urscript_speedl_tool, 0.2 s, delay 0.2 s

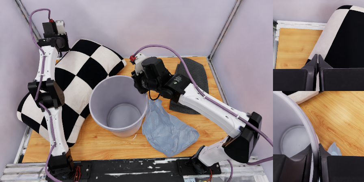R 3 596 453, -54 55 64, 76 -2 65, 10. L -409 665 777, -7 57 82, 100 0 9, 0. Camera 868, 0 82 57, 100 -1 0

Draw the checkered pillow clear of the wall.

speedl(in_tool([-0.022, 0.021, 0.007, -0.06, 0.02, 0.03]), a=5) # right
rq_move(255) # right
speedl(in_tool([0.000, 0.000, 0.000, 0.00, 0.00, 0.00]), a=5) # left
rq_move(255) # left
